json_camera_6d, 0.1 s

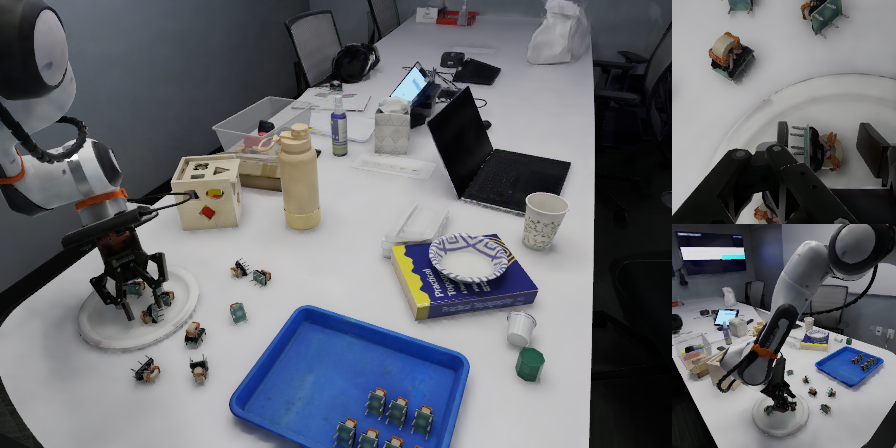R -368 166 859, 39 92 -4, -91 38 -16, 54. Camera 641, -4 -83 -56
{"arm": {"position": [-0.368, 0.166, 0.859], "rotation": [0.131, -0.101, -0.986, -0.910, 0.382, -0.160], "gripper": 0.054}}

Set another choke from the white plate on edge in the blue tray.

{"arm": {"position": [-0.366, 0.171, 0.868], "rotation": [0.138, -0.086, -0.987, -0.911, 0.379, -0.161], "gripper": 0.049}}
